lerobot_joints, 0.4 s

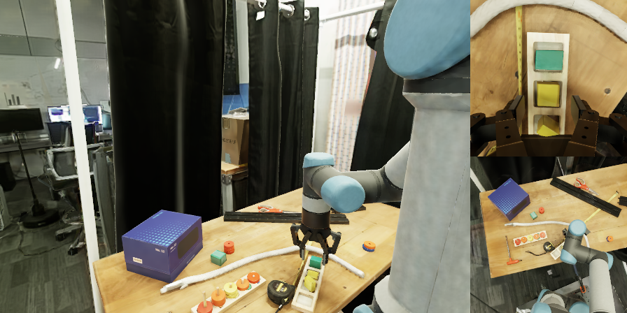R joints -218 -91 138 -137 -90 31, 364 -117 71, -1 0 -100, -94 -35 1, 49. Camera 53 473 536, 71 -66 -25, -69 -73 -3
{"j1.pos": -218.2, "j2.pos": -91.1, "j3.pos": 138.1, "j4.pos": -136.9, "j5.pos": -90.1, "j6.pos": 31.3, "grip.pos": 57}

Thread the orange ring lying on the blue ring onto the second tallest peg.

{"j1.pos": -221.9, "j2.pos": -89.7, "j3.pos": 136.3, "j4.pos": -136.4, "j5.pos": -90.1, "j6.pos": 31.0, "grip.pos": 58}
